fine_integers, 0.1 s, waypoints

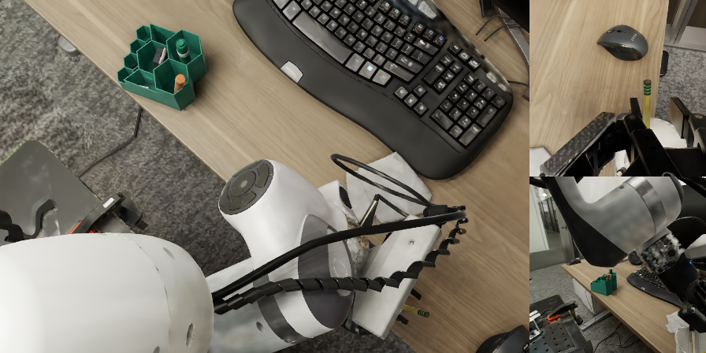R 536 -256 161, 19 -67 -72, -96 -27 0, 34. Camera 408 -121 1052, 13 13 -98, 71 -70 0
53612,-25600,16077,20343,-15458,8252,3388

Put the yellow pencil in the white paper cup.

52899,-24899,20077,20312,-15485,8253,3362
